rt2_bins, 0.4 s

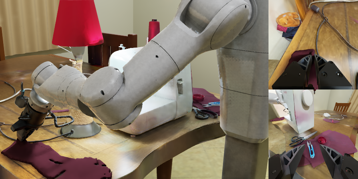R 273 -412 111, 62 64 -45, 72 -70 0, 46. L 564 398 26, 55 16 -82, 27 -96 0, 11. Camera -395 863 498, 66 -69 -29, -72 -69 0

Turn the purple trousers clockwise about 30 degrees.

0 128 128 128 128 128 128 124 127 127 128 128 128 123 255
